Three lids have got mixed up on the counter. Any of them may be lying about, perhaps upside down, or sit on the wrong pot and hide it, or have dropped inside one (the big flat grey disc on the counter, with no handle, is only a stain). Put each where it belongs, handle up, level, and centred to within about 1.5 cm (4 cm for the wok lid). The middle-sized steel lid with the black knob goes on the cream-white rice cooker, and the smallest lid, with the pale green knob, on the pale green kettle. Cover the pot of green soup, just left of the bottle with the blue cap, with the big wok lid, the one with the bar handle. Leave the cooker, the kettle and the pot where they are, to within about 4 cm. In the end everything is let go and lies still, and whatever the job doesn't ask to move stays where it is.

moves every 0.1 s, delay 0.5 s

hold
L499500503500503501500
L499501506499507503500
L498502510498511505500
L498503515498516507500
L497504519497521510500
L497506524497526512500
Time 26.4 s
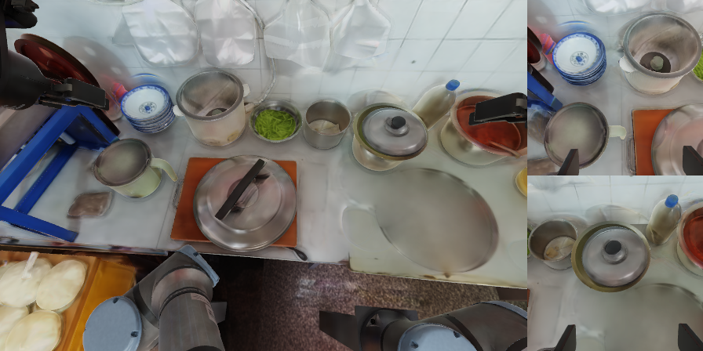C563 R598581317504587549599501489088 L415578332502587549600502492088

L497507529496531513500
L498510533496535515500
L499512538495539516500
L500516542495542517500
L502519546495545518500
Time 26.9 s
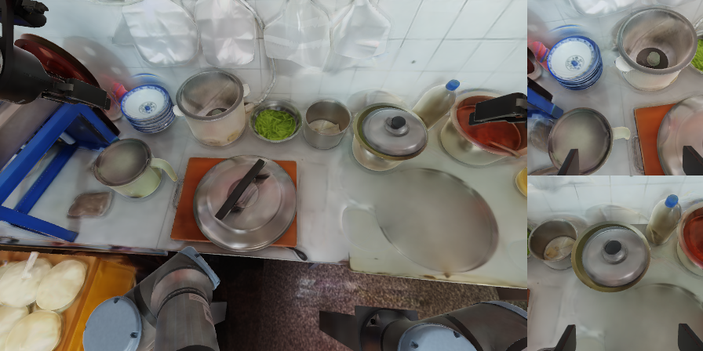C563 R598581317504587549599501489088 L415579335503588547598507479088

L505522549495548519500
L508526553495551519500
L511530555496553519500
L515534557496555519500
L519537559496556519500
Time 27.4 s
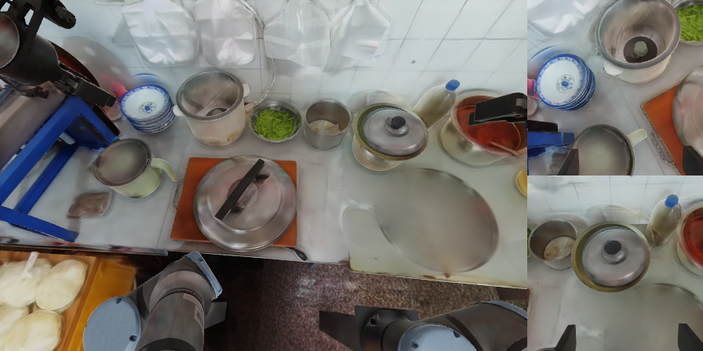C563 R598581317504587549599501489088 L414583346506591541578521441088

L523541559496557519500
L526544559496558518500
L530547558496558517500
L533550557496557517500
L536552554496556516500
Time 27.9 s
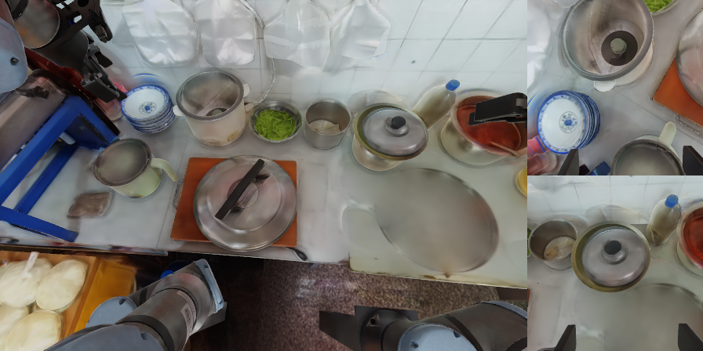C563 R598581317504587549599501489088 L417591360508594533537528412088

L538553552496555515500
L540553548496553514500
L541553544496551513500
L541552540496548512500
L540550536496545511500
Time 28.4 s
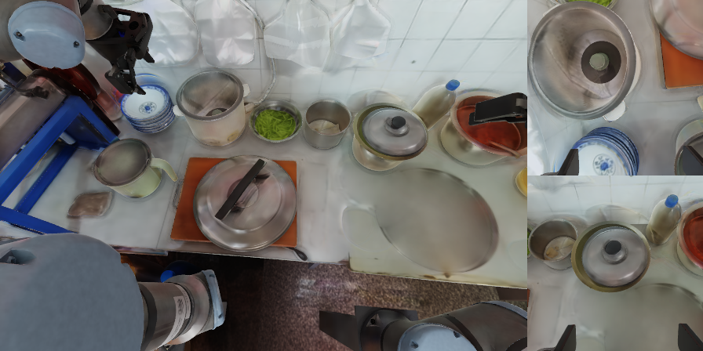C563 R598581317504587549599501489088 L425604378507597525476526407088

L538547532497541510500
L535544528497537508500
L532539523497532507500
L527533519498527506500
L522526514498522505500
